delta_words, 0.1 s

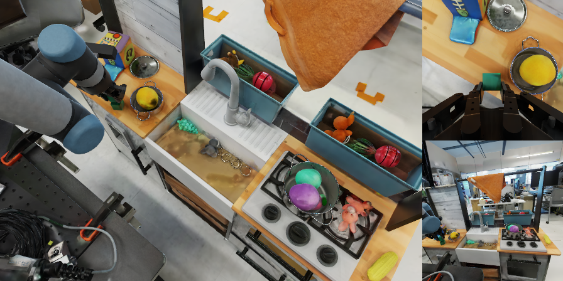R -286 702 506, 2 97 25, 99 1 -15, 28. Camera 772, 0 89 46, 100 0 0

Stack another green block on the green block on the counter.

R down 8 tipaway 0 close 28
